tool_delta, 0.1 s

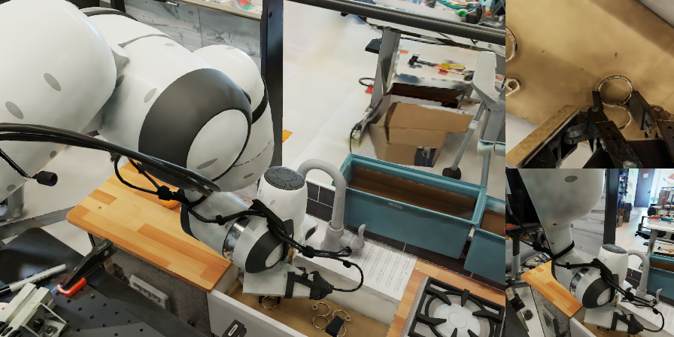R 35 854 588, -5 100 2, -100 -5 0, 34. Camera 882, 0 65 76, 100 0 0

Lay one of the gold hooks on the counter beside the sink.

R512507468499502500466
